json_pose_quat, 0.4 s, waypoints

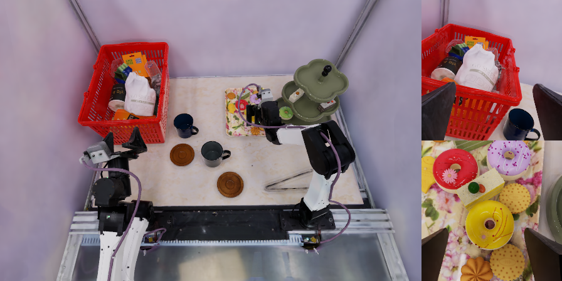R 460 -158 70, 88 14 -46, 15 -99 0, 85. L 206 323 345, 94 15 31, 7 -97 25, 86. Camera -170 27 954, 49 3 -87, 0 -100 -4
{"right": {"position": [0.460, -0.158, 0.070], "rotation": [0.039, -0.852, -0.066, -0.518], "gripper": 0.085}, "left": {"position": [0.206, 0.323, 0.345], "rotation": [0.041, 0.573, 0.123, 0.809], "gripper": 0.086}}

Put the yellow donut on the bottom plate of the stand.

{"right": {"position": [0.477, -0.160, 0.026], "rotation": [0.033, -0.853, -0.052, -0.519], "gripper": 0.086}}
